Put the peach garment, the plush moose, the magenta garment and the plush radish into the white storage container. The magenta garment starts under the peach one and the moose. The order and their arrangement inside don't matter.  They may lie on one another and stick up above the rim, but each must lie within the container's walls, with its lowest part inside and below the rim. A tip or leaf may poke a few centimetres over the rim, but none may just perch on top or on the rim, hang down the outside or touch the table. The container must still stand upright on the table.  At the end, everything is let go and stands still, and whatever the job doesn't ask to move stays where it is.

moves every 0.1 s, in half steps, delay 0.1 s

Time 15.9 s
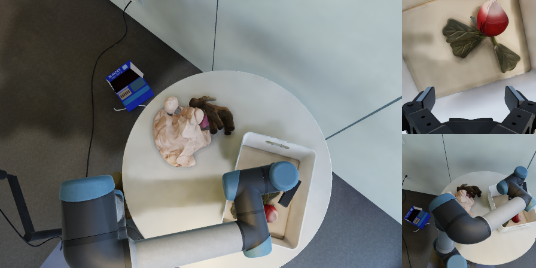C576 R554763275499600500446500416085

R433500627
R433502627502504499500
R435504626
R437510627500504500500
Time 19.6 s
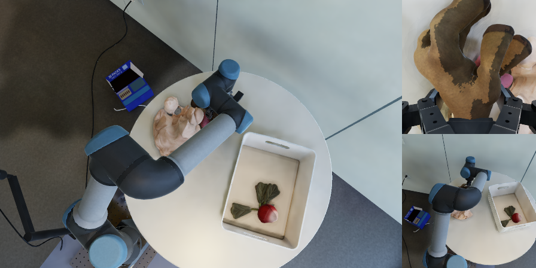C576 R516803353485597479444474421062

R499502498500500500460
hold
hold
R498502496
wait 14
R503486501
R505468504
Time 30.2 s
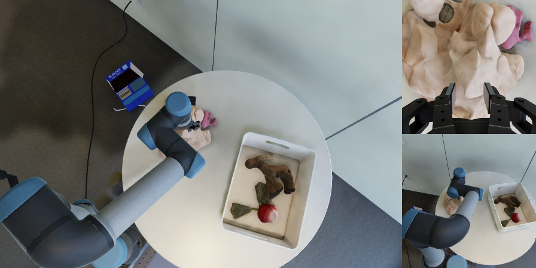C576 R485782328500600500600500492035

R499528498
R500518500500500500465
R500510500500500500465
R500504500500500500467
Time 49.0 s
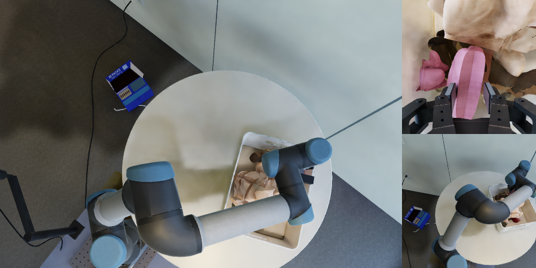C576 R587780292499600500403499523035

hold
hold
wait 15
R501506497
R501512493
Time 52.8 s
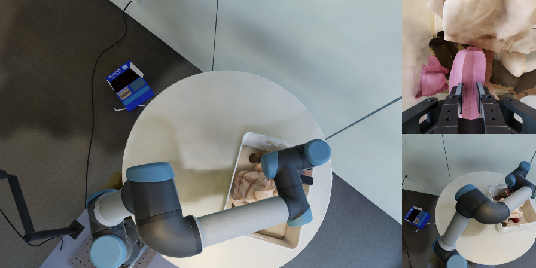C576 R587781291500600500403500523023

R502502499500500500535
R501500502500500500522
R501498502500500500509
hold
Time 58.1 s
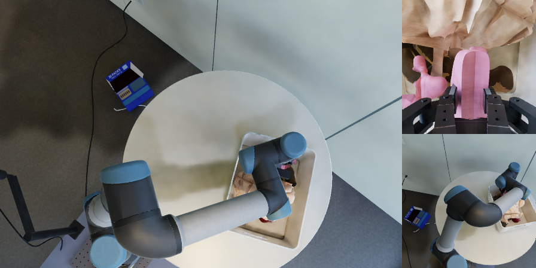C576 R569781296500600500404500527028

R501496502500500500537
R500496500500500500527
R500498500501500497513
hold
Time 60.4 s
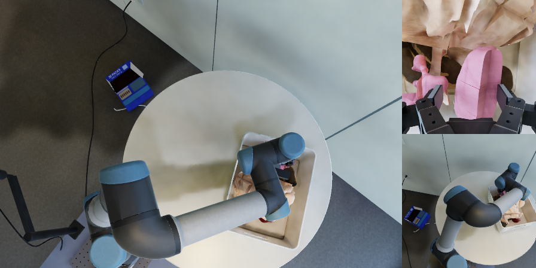C576 R569780296500600500404500527072

R501410502500500500506
R503382501
R502370499
R503376501
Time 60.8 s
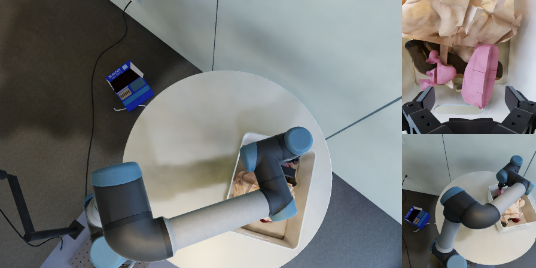C576 R569763296500600500404500527085

R502390499
R502424499
R502444499
R502474499
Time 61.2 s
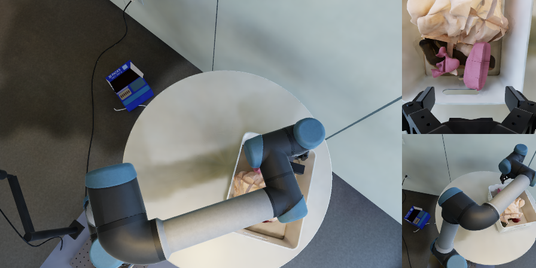C576 R569745296500600500404500527085

R502486499
hold
hold
hold
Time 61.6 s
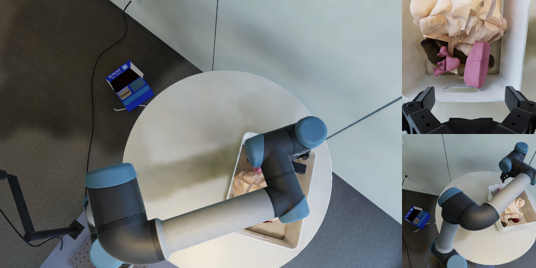C576 R569743296500600500404500527085

hold
hold
hold
hold
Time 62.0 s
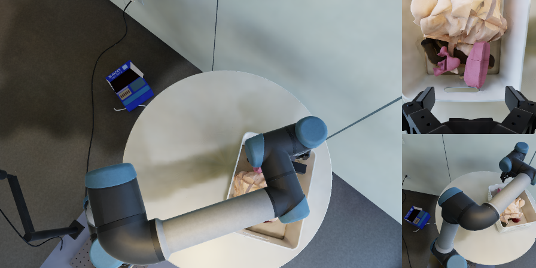C576 R569743296500600500404500527085

hold
hold
hold
hold
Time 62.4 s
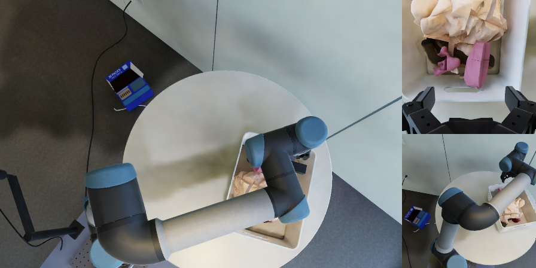C576 R569743296500600500404500527085

hold
hold
hold
hold
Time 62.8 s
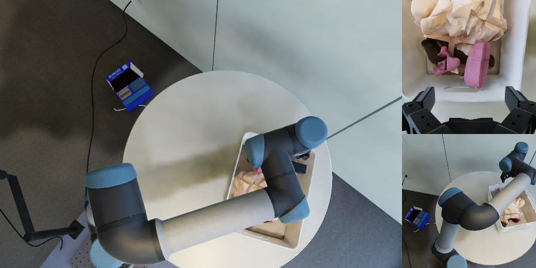C576 R569743296500600500404500527085

done
